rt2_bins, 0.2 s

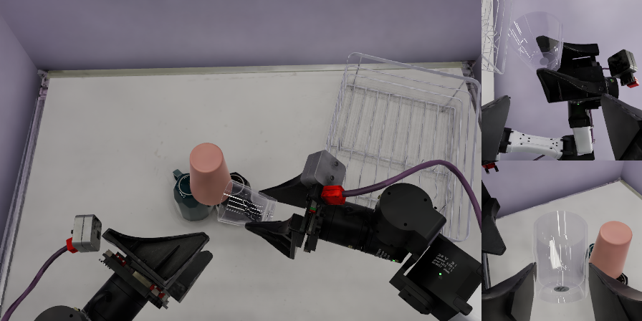R 241 24 348, 36 93 -9, 93 -37 -7, 50. L 184 112 362, 78 -63 -1, -1 -2 100, 88. Camera 34 55 929, 44 -1 -90, -3 -100 -1

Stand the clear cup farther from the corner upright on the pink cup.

0 128 128 128 128 129 128 230 128 129 128 128 127 128 0
